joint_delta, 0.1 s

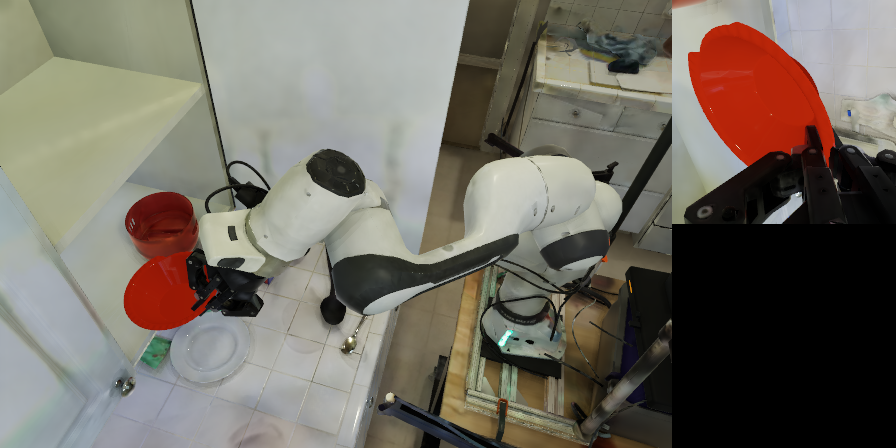R joints -81 -23 111 -74 10 120 -45, 552 498 576, 58 19 -79, -81 14 -57, 3. Camera 229 827 1214, 21 -64 -74, -95 -31 0

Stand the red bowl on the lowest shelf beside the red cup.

R404437541568550507482497
